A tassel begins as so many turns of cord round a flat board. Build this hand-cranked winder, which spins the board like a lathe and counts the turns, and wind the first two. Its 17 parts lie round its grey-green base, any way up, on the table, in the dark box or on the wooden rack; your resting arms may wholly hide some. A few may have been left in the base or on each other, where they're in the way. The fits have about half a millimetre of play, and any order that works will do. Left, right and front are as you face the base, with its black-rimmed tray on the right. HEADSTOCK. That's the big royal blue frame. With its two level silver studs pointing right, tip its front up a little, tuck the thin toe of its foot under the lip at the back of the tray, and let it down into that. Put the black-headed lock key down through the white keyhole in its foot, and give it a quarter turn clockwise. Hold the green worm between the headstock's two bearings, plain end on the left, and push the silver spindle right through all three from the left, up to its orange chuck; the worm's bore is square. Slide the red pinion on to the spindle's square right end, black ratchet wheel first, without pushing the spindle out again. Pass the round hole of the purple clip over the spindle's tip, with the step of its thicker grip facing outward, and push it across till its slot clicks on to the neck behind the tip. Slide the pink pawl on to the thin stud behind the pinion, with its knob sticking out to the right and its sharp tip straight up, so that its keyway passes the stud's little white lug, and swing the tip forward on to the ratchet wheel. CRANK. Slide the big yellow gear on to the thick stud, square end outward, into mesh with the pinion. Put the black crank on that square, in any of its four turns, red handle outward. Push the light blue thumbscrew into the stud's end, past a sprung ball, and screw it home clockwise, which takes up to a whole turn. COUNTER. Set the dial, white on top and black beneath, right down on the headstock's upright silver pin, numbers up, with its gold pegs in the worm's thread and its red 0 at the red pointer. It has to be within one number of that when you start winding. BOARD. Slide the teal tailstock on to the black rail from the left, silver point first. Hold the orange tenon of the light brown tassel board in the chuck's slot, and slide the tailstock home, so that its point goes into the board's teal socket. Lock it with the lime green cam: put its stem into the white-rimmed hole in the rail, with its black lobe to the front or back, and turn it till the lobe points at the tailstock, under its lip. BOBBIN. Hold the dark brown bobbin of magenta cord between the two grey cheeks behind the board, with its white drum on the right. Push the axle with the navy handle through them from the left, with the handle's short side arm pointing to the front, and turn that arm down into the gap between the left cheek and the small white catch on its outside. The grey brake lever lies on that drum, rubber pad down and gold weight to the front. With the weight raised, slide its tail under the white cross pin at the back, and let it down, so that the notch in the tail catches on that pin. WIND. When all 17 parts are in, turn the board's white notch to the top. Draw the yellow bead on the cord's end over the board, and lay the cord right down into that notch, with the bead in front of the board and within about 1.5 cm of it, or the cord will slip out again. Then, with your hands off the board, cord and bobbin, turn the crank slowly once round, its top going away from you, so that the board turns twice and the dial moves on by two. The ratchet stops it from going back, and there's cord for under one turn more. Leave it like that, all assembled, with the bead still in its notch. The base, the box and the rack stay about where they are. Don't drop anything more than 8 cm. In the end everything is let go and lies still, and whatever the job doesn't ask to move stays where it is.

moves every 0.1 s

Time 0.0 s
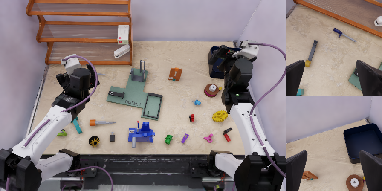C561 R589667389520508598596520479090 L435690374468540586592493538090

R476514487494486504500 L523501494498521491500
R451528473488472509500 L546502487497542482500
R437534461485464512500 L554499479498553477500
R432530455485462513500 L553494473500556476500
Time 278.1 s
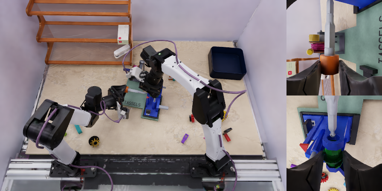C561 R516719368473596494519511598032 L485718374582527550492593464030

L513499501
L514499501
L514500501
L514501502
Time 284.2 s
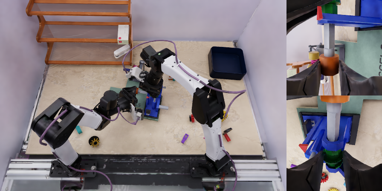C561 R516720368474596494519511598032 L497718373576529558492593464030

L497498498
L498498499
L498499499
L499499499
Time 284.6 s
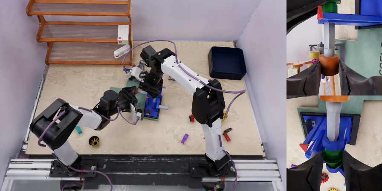C561 R516720368473596494519511598032 L497718373576530558490593465030

L499499499
hold
hold
hold
hold
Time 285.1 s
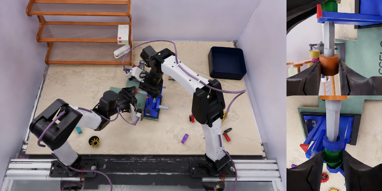C561 R516720368473596494519512598032 L496718373576530558490593465030

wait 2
L501500500499499499490
L502501501499498499490
L503501501499497499490
L505501500498497499490
L507502499498497500490
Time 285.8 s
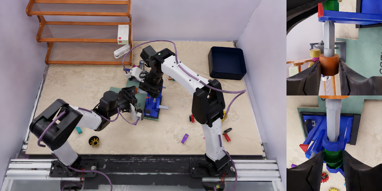C561 R517720368474596494519511598032 L496718373574529560491593465030

L510502498
L509501498
L509501498
L509501499
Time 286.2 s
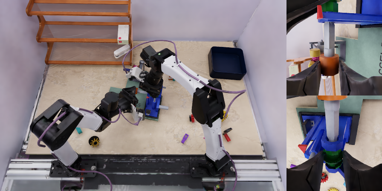C561 R517720368474596495519511598032 L497718373573530562491593465030

L508501499498501499490
L508501499498502499490
L508501499498502499490
L508501499
L508500499
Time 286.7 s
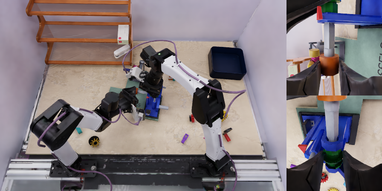C561 R517720368474596495519511598032 L497718373573530562492593464030

L507500500
L505500500
L504500500
L504500500
L504500500
L504500500
L504500500
L504499500
L504500500
L504499500
L504500500
L504499500
L500499500
R500499499 L498498500
L496498500
L497498500
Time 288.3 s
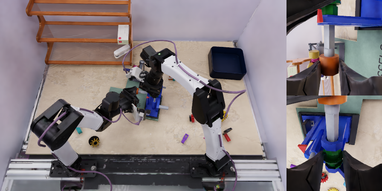C561 R517720368474596495519510598032 L497718373573531561492593464030

L497498500
L498498500500501500490
L499498500
L501499500
L502498500
L504498499
L506498499
L506498499
L505498499
L505498499
L505498499
L505498499
L505498499
L505498499
L505498499
L505498499
L505498499
L505498499
L505498499
L505498499
R500499500 L501498499
R500498500 L498498500
L497498500
R500498500 L498497500
R500497500 L498496500
